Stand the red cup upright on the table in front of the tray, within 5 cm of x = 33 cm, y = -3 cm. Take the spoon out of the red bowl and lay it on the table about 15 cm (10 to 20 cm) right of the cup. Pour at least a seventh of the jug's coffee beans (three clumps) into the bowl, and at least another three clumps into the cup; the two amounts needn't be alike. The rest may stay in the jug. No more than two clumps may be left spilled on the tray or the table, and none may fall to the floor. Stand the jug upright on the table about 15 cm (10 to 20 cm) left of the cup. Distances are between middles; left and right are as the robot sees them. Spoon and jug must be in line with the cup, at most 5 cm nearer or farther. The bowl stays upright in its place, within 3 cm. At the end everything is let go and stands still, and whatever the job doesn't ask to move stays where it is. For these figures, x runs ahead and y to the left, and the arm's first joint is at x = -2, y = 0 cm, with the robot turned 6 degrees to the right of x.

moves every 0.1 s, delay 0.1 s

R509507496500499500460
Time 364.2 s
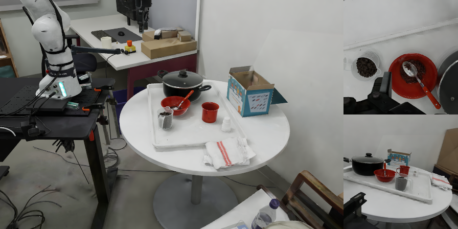C532 R464586576496600495513506599088e351493561

R517513492500499500460
R528521487501498500460
R537526481501497501465
R542528477500497501474
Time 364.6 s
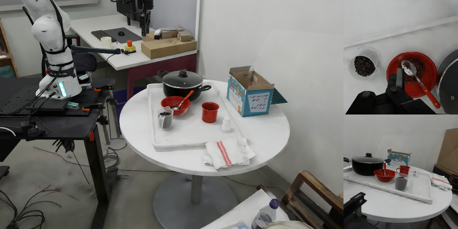C532 R467590575496600496513505599061e355492561

R545528476500496501484
R547528477500496501493
R547527478500496501500
R539520482499496500500
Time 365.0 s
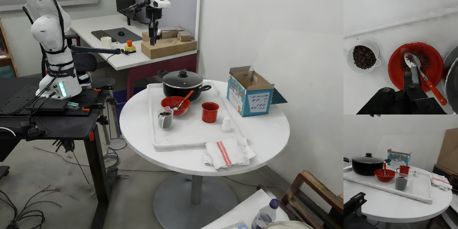C532 R477599570495600497511504599040e367492560

R539520482499496500500
R540521481499496500500
R543523479500496500500
R537519482500497500500
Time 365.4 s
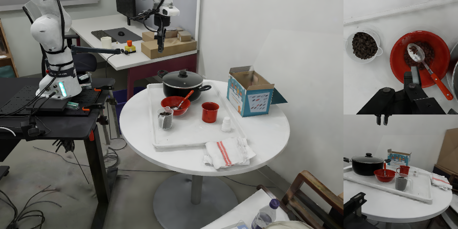C532 R486606566494600497508503600040e379494559

R538521481500496500500
R540522480499496500500
R544524478499496500500
R537520481499496500500
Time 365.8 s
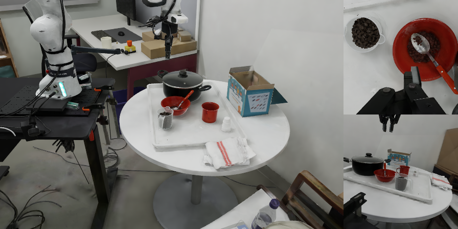C532 R494612562493600498506503600040e389497557

R539522481500496500500
R541523480500496500500
R544525478499496500500
R538520481499496500500
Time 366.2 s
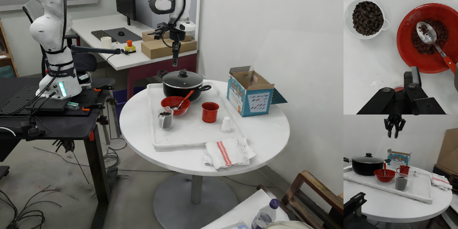C532 R503619558493600499504502600040e400501556

R539522480499496500500
R541523480499496500500
R544525478499496499500
R538521481499497499500
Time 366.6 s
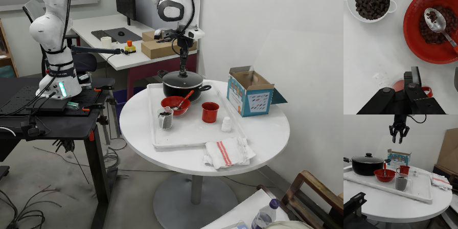C532 R512626554492600499501501600040e409507554

R539522480500496500500
R541523479500496500500
R544525477499496500500
R536521480499496500500
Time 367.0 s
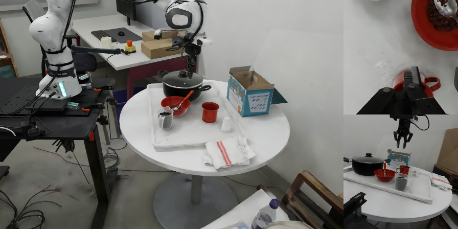C532 R521633550492600500499500600040e418514552

R536522480499496501500
R537523480499496501500
R541524478499496502500
R534519480499496502500
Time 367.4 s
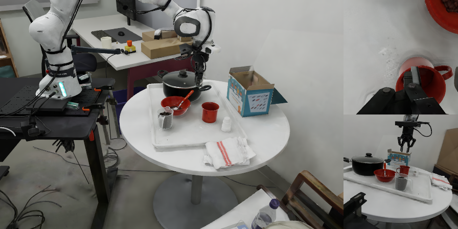C532 R530640546493600500497500600040e426523550

R534520480499496502500
R533519481499497502500
R531517482499497501500
R529515483499497501500
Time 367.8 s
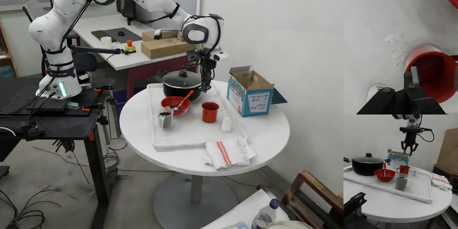C532 R539646542492600501495499600040e433533548

R525513485499497501500
R521510486499497501500
R518507488498497501500
R515505489498498501500
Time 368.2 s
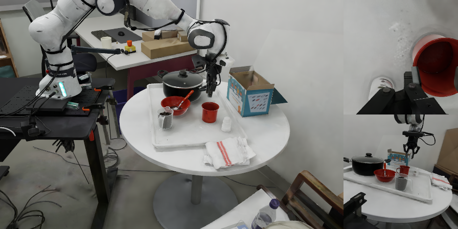C532 R544651539492600501494499600040e437542547

R513504489
R512503489
R511503489498498501500
R510503490498497501500
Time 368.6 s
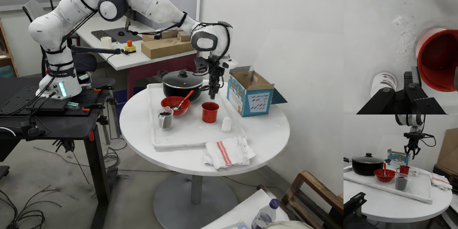C532 R547652538492600501494498600040e439547547

R508502491498497501500
R506500492
R504499492
R502497493
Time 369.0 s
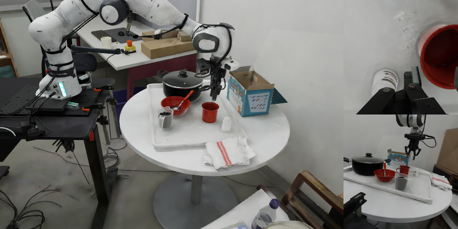C532 R549654538492600501493498600040e440551547

R502497493
R501497493
R501498494
R501499496
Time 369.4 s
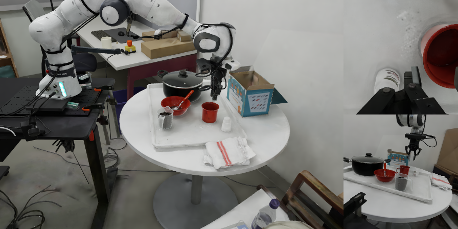C532 R549653537491600500492499600040e440552547

R501500498
hold
hold
hold
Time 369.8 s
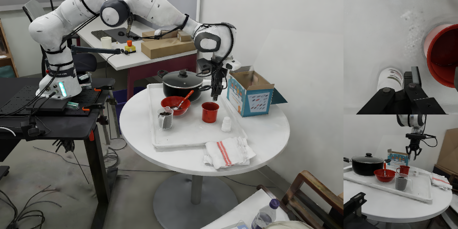C532 R550653536491600499491500600040e441553547

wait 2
R499511502
R498522504
R498536505500500499500
R500543504
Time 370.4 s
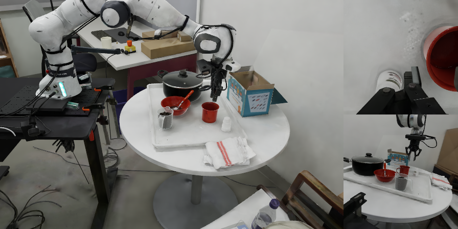C532 R549656536490599499491500600040e441554547

R502540503500501497500
R503535501500501497500
R504528500500501497500
R505522500500501497500
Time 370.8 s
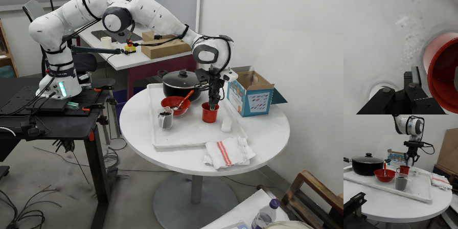C532 R548667537490599500490499600040e442559547

R506516500500501497500
R507514500499501497500
R507512500499501497500
R507512500499501497500
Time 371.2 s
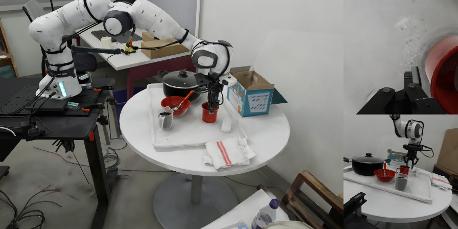C532 R547673537490599500490499600040e443562547

R506512500500501497500
R506512499500501497500
R506512499500501497500
R506509499500501497500
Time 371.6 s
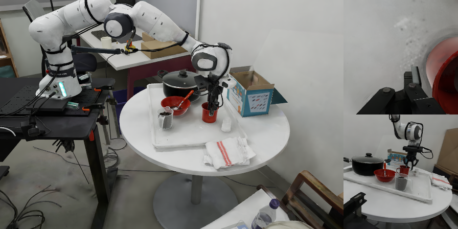C532 R547675537490599500490499600040e443564547

R507506499500501497500
R507503499500501497500
R507502499500501497500
R506501500
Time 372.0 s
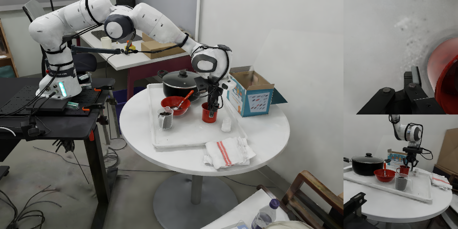C532 R548677537490599500490499600040e443566547

R505502500
R504502500
R502502500
hold
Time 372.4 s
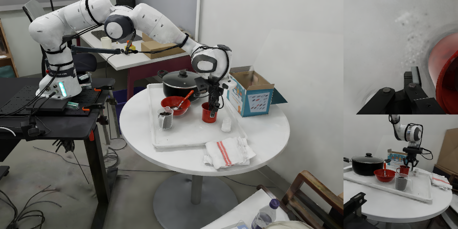C532 R549677537492600500490500600040e443566547

hold
hold
hold
R499499500500501500461
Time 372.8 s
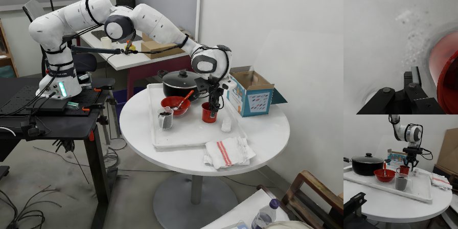C532 R549678537492600500490500600040e443566547

R499499500500501500461
R498499500500501500464
R498499500500500501474
R498499501500500501483
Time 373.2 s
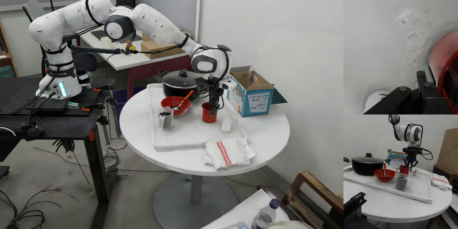C532 R549678537493600500491500600012e443566547

R498499501500500501493
R498500501500500501495
R498500501500500501495
R498500501500500501495
R498500501
R498500501
R498500501
R498500501
R498500501
R498500501
hold
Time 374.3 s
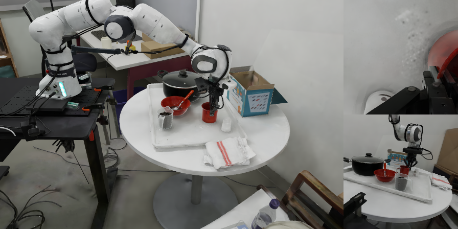C532 R549677537492600500492500600005e443566547

hold
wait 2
R500489500
R500477500
R500456499
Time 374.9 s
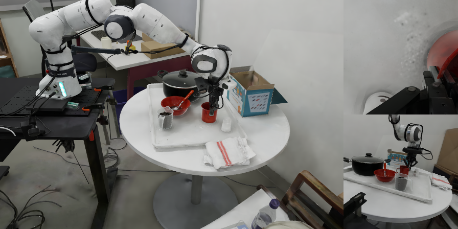C532 R549677537492600500491500600005e443565547

R501437499
R496421499
R491412501
R476428504501498499496
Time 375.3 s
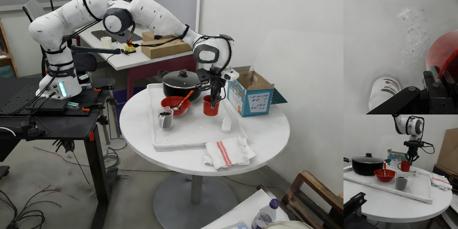C532 R550663537492600499491500600005e442558548

R461447506501497500496
R449465508501496500496
R444481508501496499496
R442489508501495498496
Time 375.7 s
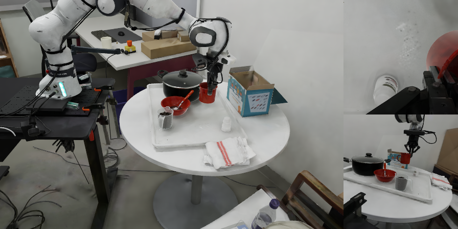C532 R543648538490599498490501599005e436540548

R441492507501494497496
R454492506501495497496
R455491506501494496496
R455490506501493496496
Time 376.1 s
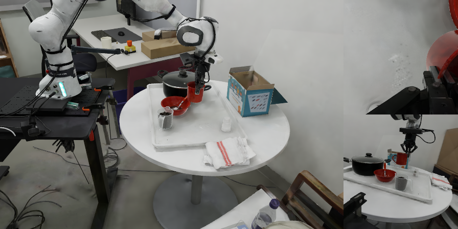C532 R528648540488599498488500599005e429527548

R452490507501493495496
R462489505501493495496
R461489506501493495496
R460489507501493495496
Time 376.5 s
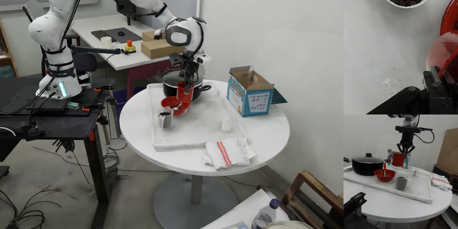C532 R515649541488599498485500599005e422519549

R455490507501493495496
R465489506500493495496
R463489506500493495496
R462488506500493495496
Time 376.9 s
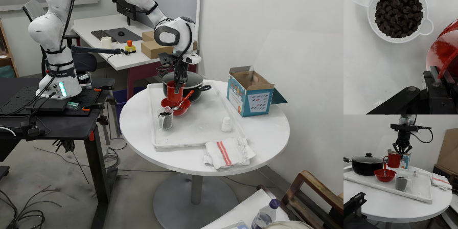C532 R503649543488599499482499598005e416512549

R458489507500492495496
R467489505500493494496
R466489505500493494496
R464489505500493494496
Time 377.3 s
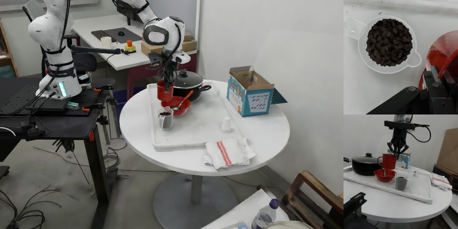C532 R491649544487599498479499598005e409507550

R459489506500492494496
R468489505500493494496
R467489505500493494496
R465490504500493494496
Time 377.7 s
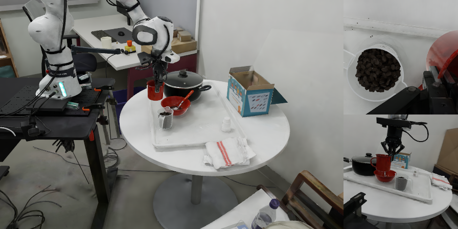C532 R479649546488599498476498597005e402502551

R461491505500492494496
R470491503500493495496
R471497503500493494496
R472503503500493494496
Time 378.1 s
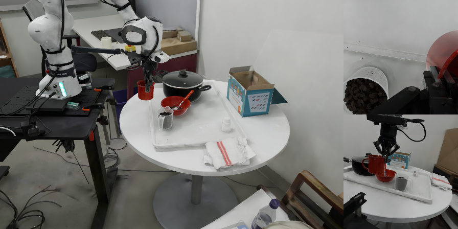C532 R466650548487599498472498596005e396499552

R471509503500493494496
R476520502499494494496
R483528500499495494496
R491530499500496495496
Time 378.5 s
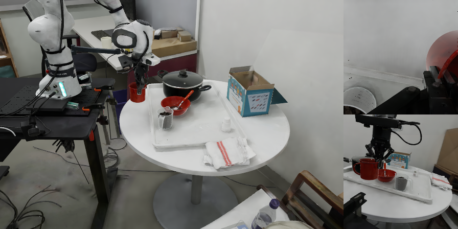C532 R456655549488599498468498595005e394498552

R498536498500498495496
R504537498500498496496
R508536499500499496496
R510530501501499496496
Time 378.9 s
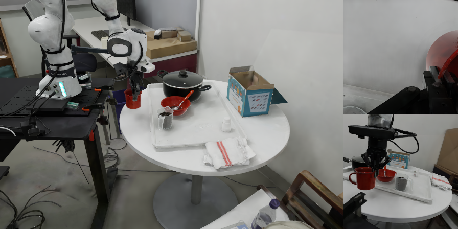C532 R451664548489599497467499594005e400502550

R514525503501499496496
R516520502500498495496
R517517502500498495496
R516514502500498495496
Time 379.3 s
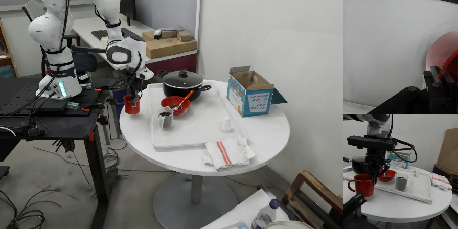C532 R449672548489599497467499595005e408506549

R516510503500498496496
R516509502500498496496
R517509502500498495496
R517510502501498495496
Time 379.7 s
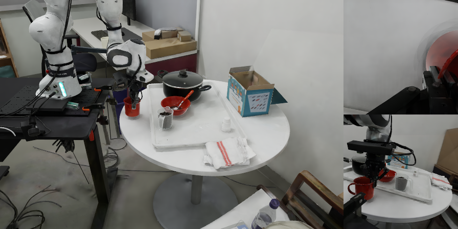C532 R449675548488599497467499594005e411509550

R516510502501498495496
R516508502501499496496
R516505502501499496496
R516502502500498495496
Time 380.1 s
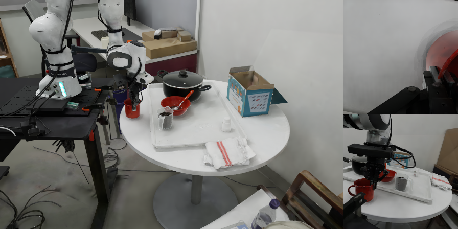C532 R449678548488599497467499594005e413510550

R516500502500498495496
R516500502500498495496
R515500503501499495496
R513500503501499496496
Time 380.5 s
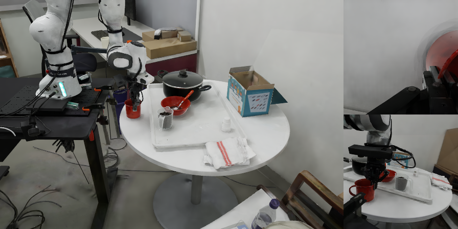C532 R451678548490599497467499594005e414511550

R508501502
R504501501
hold
hold
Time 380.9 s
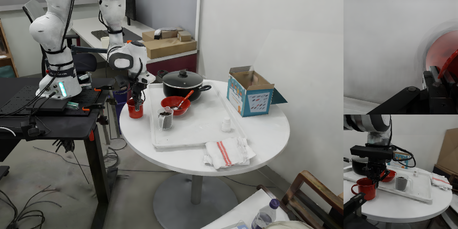C532 R453678548493600498466500594005e415511550

hold
hold
hold
R499499500500500500535
R499499500500500500535
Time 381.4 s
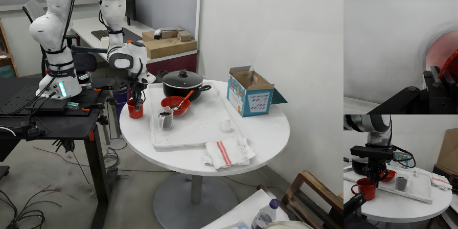C532 R453678549493600498466500594006e415512550

R499499500500500500533
R499498500500500500524
R499488500500500500515
R499477500500500500505
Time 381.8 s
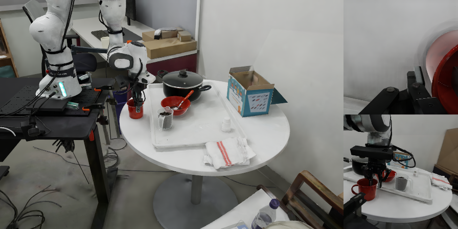C532 R453678549493600498466500594037e414511550

R501457501
R501439501
R510440504500497500500
R519447508501495499500
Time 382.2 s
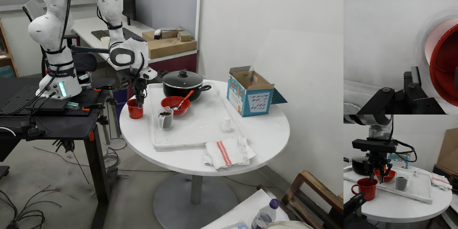C532 R457670549494600498466500594040e409507549

R524459512501493499500
R529476516502493499500
R535487518503492499500
R539495518503492499500
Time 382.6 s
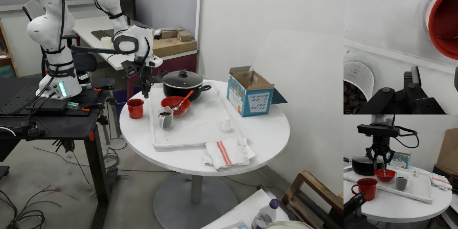C532 R466658552499600498461501592040e400501550

R529500514503494501500
R531504515503494501500
R535505517503493501500
R541505519504492500500
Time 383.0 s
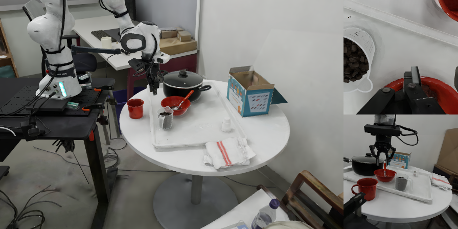C532 R476656556503600499456502590040e403503551

R532505517503494501500
R533505518503494501500
R536505519504493501500
R542504521504492500500
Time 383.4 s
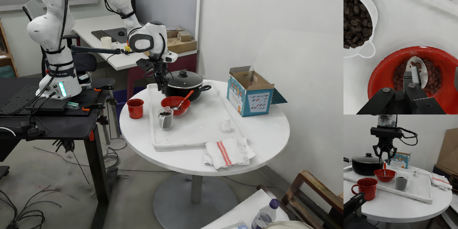C532 R487656559506600501451502587040e408506550

R533504519503493501500
R531505518503494501500
R528506517503494501500
R527505518503494501500
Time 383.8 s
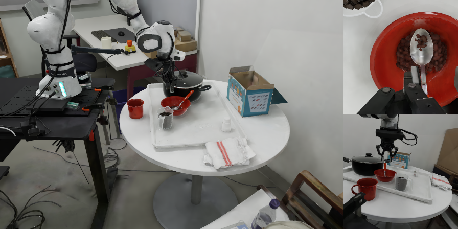C532 R498656563509600503447502585040e412510549

R525505517503494502500
R520505516503495502500
R517505515502495502500
R513505514502496502500
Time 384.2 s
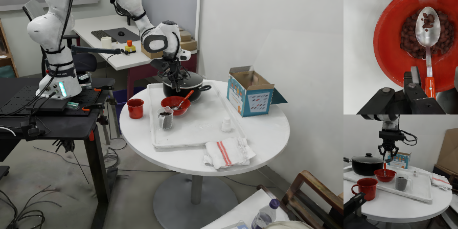C532 R505656565511599505444502583040e416512549

R510504513502496502500
R509504513502496503500
R508503512502496503500
R508503513502496503500
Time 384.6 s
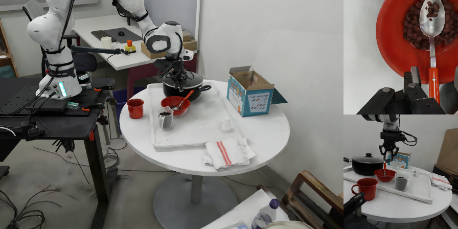C532 R509656566511599505442502582040e418514548

R506503512502497502500
R503504511502497503500
R500504510502498503500
R499504510501498503500
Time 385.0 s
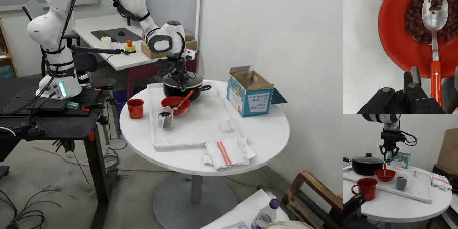C532 R511656567512599506441502581040e419515548

R498503509501498503500
R498503509501498503500
R499502508501498503500
R500502506
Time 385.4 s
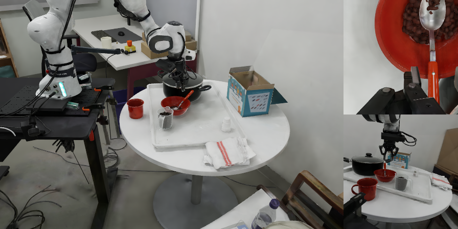C532 R511657568510599507440501580040e419516549

R500501503
hold
R500500498
R499500497
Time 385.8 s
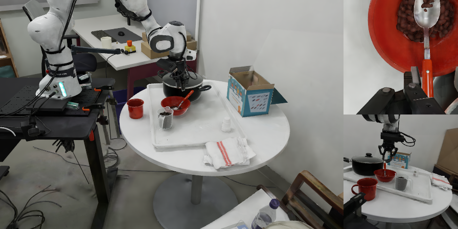C532 R511657570509599507439499580040e420516549

R500500497
R499500497
hold
hold
hold
